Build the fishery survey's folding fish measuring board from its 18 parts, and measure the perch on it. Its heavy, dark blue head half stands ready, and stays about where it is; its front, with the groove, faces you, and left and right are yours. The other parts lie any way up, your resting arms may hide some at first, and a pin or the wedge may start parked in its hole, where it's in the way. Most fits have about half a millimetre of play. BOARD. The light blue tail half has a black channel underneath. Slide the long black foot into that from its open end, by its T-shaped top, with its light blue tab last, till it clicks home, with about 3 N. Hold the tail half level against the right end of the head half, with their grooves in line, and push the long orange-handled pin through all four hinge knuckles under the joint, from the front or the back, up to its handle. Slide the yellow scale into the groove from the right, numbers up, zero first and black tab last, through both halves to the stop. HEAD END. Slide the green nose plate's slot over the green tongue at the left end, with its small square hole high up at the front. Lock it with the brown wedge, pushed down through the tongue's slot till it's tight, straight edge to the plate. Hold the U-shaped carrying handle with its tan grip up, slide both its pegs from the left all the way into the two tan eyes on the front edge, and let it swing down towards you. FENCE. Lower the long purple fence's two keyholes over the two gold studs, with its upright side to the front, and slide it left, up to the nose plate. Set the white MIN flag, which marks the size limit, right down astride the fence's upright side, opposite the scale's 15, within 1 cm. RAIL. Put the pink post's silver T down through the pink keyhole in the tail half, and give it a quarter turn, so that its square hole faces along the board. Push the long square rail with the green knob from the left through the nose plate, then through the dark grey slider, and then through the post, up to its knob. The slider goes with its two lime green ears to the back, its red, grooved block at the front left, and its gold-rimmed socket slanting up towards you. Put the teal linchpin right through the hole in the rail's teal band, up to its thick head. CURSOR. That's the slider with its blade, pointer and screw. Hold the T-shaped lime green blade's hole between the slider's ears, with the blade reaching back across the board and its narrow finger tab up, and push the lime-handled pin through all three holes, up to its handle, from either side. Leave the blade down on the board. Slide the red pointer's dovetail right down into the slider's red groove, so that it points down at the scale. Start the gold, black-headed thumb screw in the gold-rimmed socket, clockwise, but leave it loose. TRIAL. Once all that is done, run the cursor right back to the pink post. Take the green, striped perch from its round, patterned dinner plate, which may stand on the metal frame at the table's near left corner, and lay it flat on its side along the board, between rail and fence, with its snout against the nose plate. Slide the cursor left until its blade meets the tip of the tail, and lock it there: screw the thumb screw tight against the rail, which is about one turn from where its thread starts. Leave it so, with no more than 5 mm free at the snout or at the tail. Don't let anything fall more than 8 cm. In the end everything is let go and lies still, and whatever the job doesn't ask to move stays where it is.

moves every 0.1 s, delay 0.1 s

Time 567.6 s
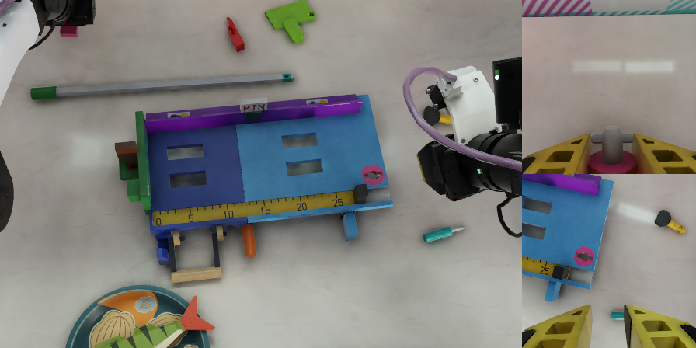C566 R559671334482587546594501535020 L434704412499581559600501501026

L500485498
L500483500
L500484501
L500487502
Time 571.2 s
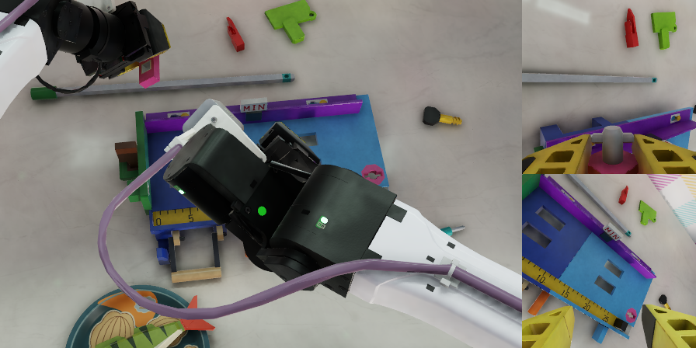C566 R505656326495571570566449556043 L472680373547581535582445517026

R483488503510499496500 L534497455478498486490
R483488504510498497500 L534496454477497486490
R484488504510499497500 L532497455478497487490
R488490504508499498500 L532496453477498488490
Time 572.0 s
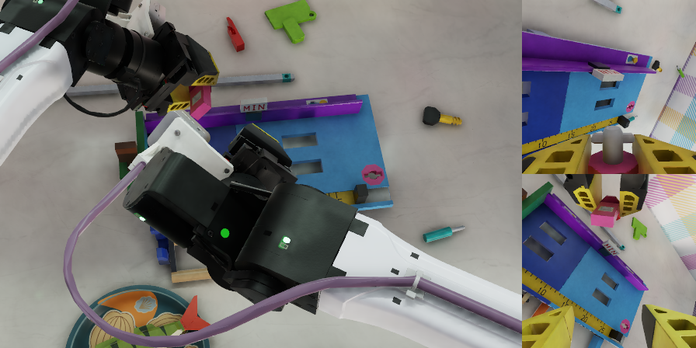C566 R498654325496565576561442553043 L489672355564575517567435536026

R495494504504501499500 L516503470483499494490
R496496503504500499500 L514504472484500495490
R498497501 L511504476487500496490
R499499501 L510504477488500497490
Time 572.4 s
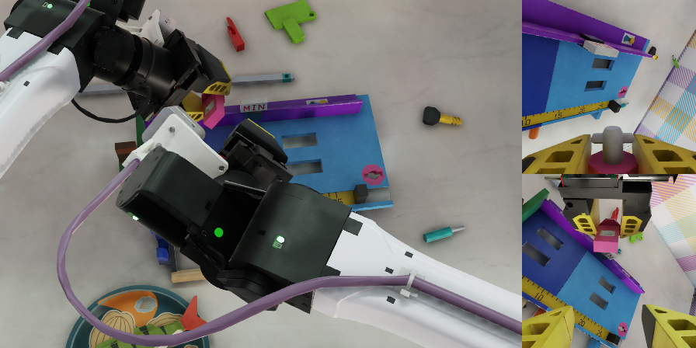C566 R497652326496562578561440551043 L493670351567573511563436543026

L510504478488500497490
L510504477488500497490
R501502499 L511505477488501497490
R501502499 L510505477488501497490
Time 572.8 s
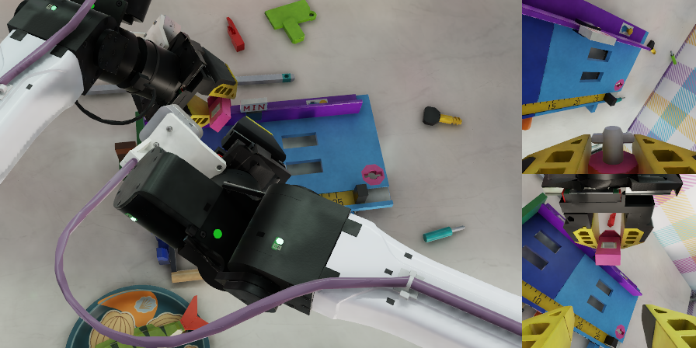C566 R497652326496561579561439550043 L495669349569572509561436546026

R501502499 L508506479489501498490
R501503499 L506506482490501498490
R501502499 L505507483491501499490
R501502499 L504507484492501499490
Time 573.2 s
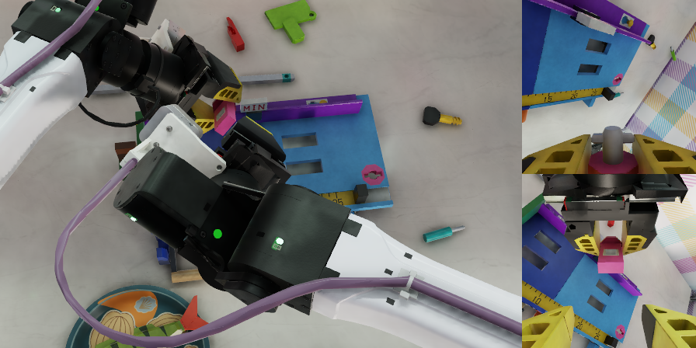C566 R497652326496561579561439550043 L497669347569572507561436548026

R501502499 L504507485492501499490
R501502499 L504507485492501499490
R501502499 L504506487493501499490
L502504491495501499490
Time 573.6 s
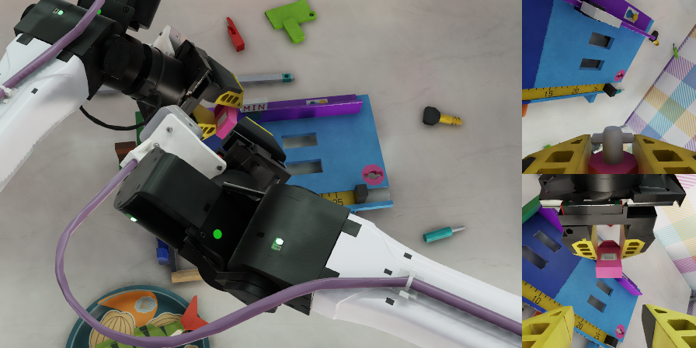C566 R497652326496561579561439550043 L497670345570571504560438550026

L501502495
hold
hold
hold
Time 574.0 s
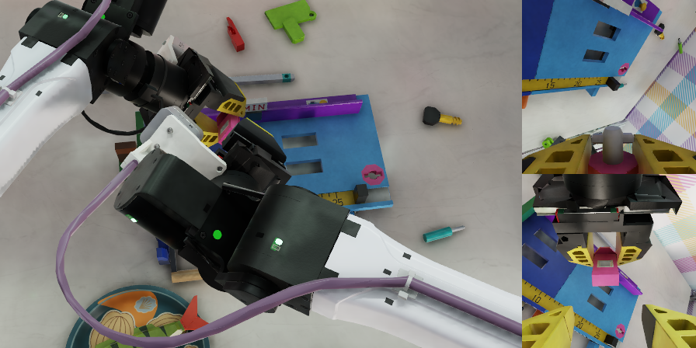C566 R497652326497561579561439550043 L498671343571571501560439552026

hold
R501503505499501501500
R501507511
R501510515
R499513517499501500500
R498515520
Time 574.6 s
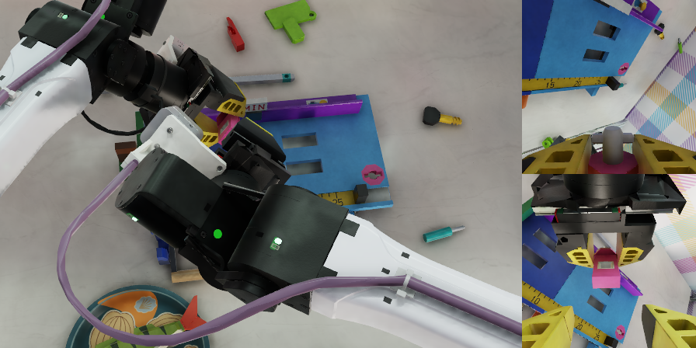C566 R497653327497561579561438550043 L498670343571571501560439552026

R497516520
R497514515
R497512514
R496510513
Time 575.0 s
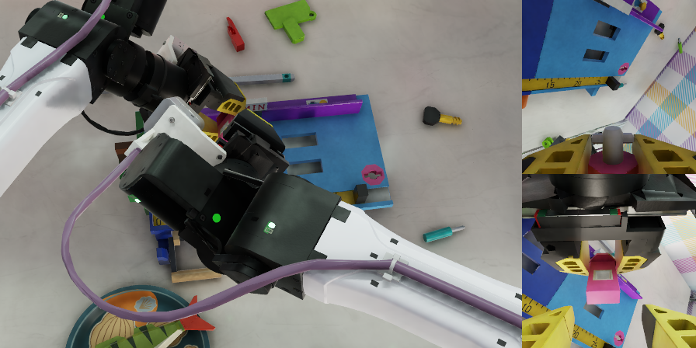C566 R497656331499561579561437549043 L498670343571571501560439552027

R496512514
R497512512
R498512512
R498511512
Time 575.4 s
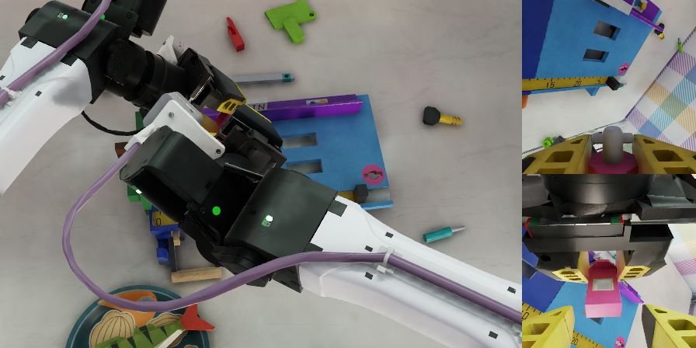C566 R497658333498561579561438549043 L498670343571571501560439552027

R498511513
R498510511
R498509509
R498508507
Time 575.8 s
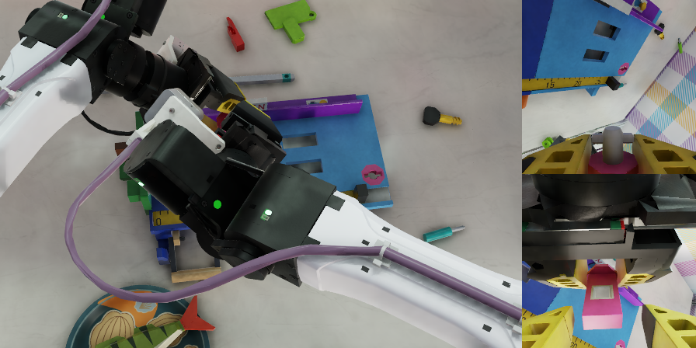C566 R497659335498561579561438549043 L498670343571571501560439552027

R498507506
R499508506
R499507506
R499506505
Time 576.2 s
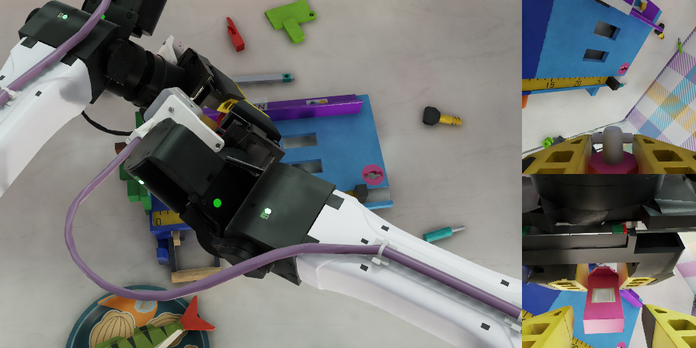C566 R497660336498561579561438550043 L498670343571571501560439552027

R499504503
R498501501
hold
hold
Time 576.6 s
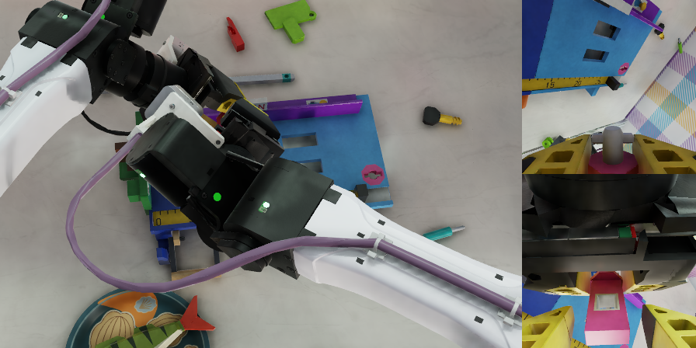C566 R496661337497562578561439551043 L498670343571571501560439552027

hold
hold
R500499500500500500460
R500499500500500500460
R501499500500501500477
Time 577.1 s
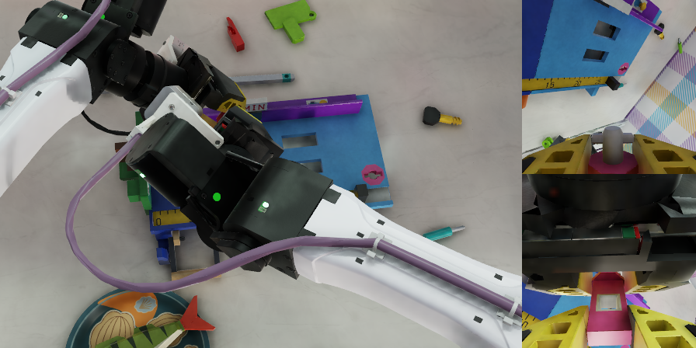C566 R496661337497562578561439551023 L498670343571571501560439552027

R500499500500501500477
R500499500500500500477
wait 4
L500500500501500501519
L500500501501500501519
L500500501501500501517
R501498500
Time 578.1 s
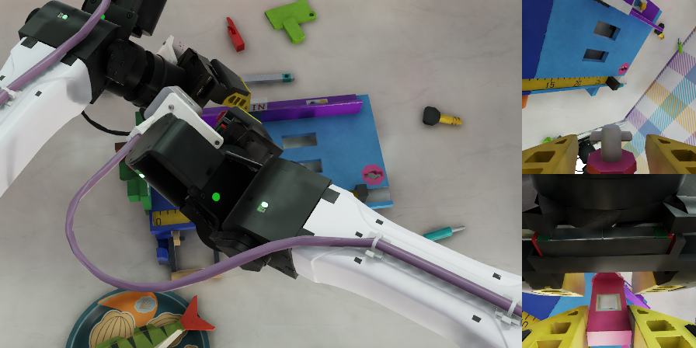C566 R496662337497563578561439551024 L498670343571571501560439552044

R501497500
R501497500
R501497500 L494494501
R501497500 L487489502500499500500
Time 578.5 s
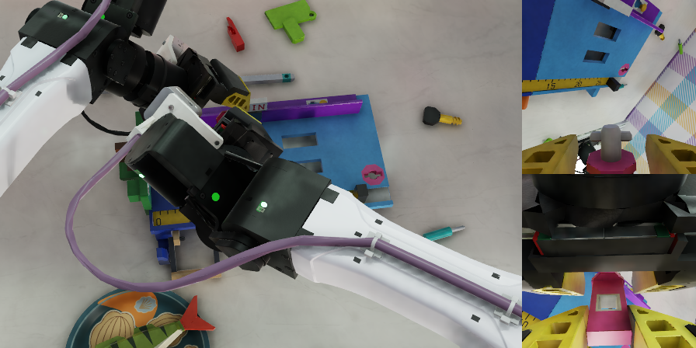C566 R496662337497563578561439551024 L498671343570571502560439551044

R501497500 L480481502
R501497500 L476473502
R501498500 L473468502
R500498499 L474469499
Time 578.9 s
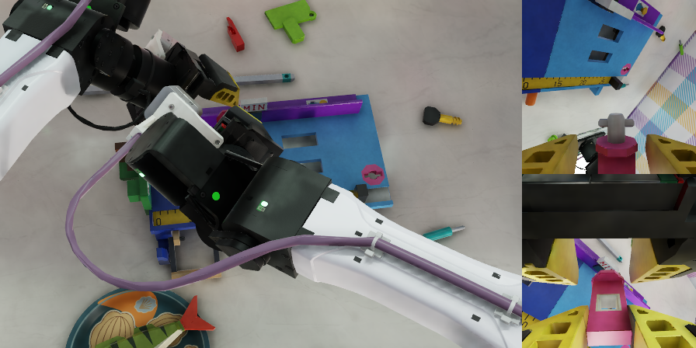C566 R496662337497563578561439551024 L493667344569572502561440551044

R500498499 L483478496
R500498499 L492487494498501498500
L498493494497501498500
L499494496498501497500
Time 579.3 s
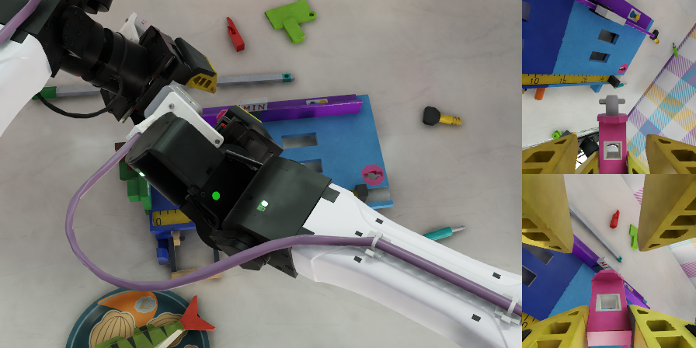C566 R496661337497563578561439551024 L488662344569573504561440551044

L500493497498501497500
L500493497498501497500
L500493498499500497500
L500495500
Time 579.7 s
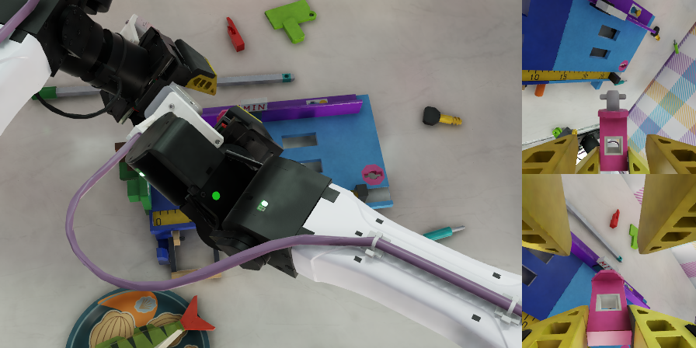C566 R496662337498563578561439551024 L488662343569572502561439551044

L499497501
hold
hold
hold
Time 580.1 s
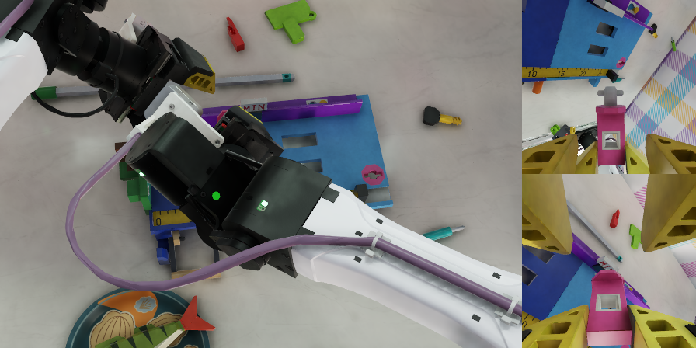C566 R496662337498563578561439551024 L488661343571571502560439551044

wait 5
R511498498500501501490
R522498495499501501490
R536502493497502501490
R545508494495503500490
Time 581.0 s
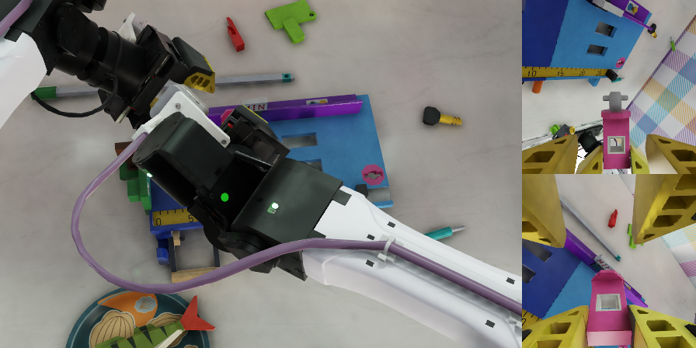C566 R499659336497562578562440550024 L488660343571571502560439551044

R544513496494503499490
R542519497492503498490
R542523497490503498490
R544525497489504499490
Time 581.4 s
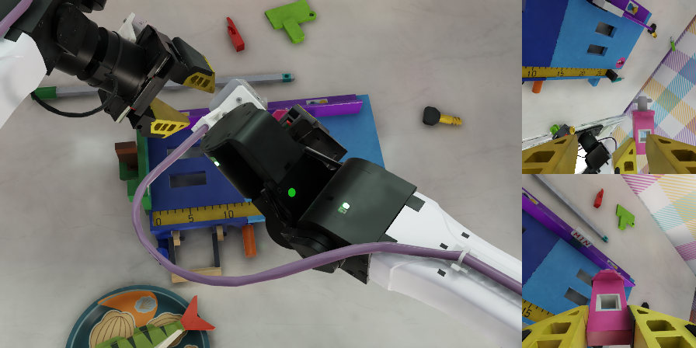C566 R513659336499565576566443549024 L488660343571571502560439551044

R533522496490503499490
R532522496489503499490 L500495503502501501490
R533524497487504500490 L501490507504502501490
R542528497485506500490 L501486510506503501494
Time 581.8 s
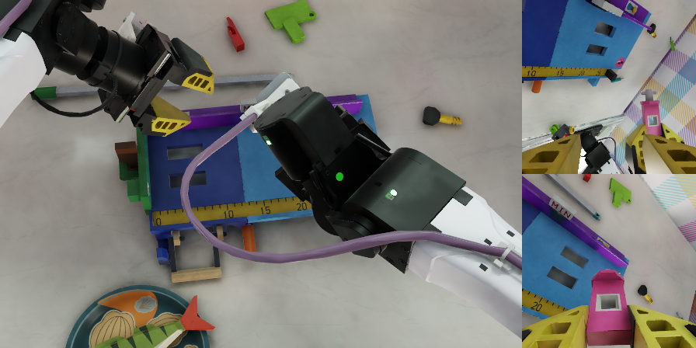C566 R525661337503570571569447549024 L488659343571570503560438551037

R533525495488504500490 L500495508504504502500
R531526494485505501490 L497507511505507505500
R532528496483507503490 L495515515507510508500
R529526497484507503490 L495519516507509508500
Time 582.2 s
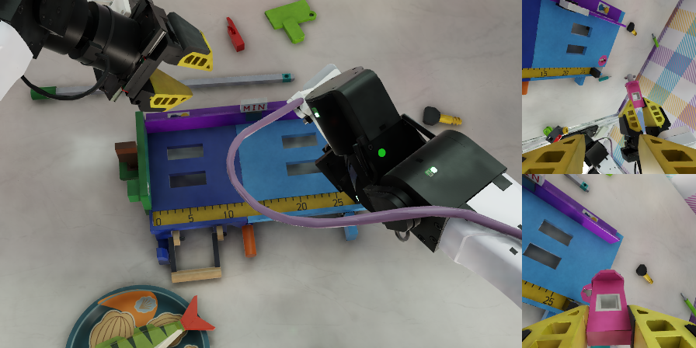C566 R537665338507577563574454548024 L489649345573568508560432542035

R528526499482509504490 L493524518510511510500
R522527499480510505490 L491527518512513511500
R518527502477513507490 L491527522516516512500
R517530502476516508490 L489530523517517513500
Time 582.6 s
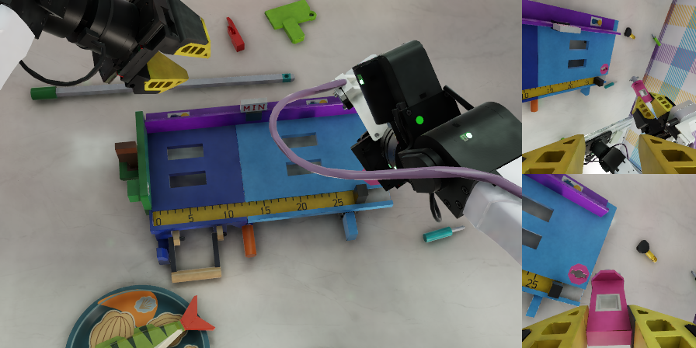C566 R547668340510585551581463546024 L487648349570570510566430526035

R509529498475517509490 L488533523517517514500
R504528495475518510490 L488534523517518515500
R498526494475519510490 L487535523516518515500
R496525492475520510490 L487536523516519515500
